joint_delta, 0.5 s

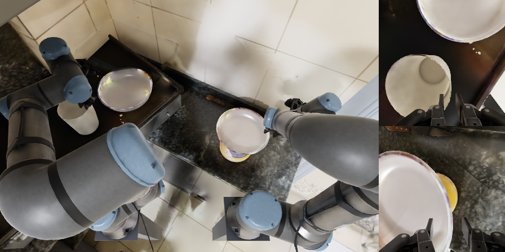R joints -108 -97 -134 -40 112 -4, 363 -403 227, 10 36 -93, -24 -89 -38, 47. L joints -55 -79 -121 -63 96 50, 405 401 397, 4 16 -99, -26 -95 -16, 22. Camera -109 -37 1134, 49 1 -87, 0 -100 -1

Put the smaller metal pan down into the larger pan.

R521443474591500523494
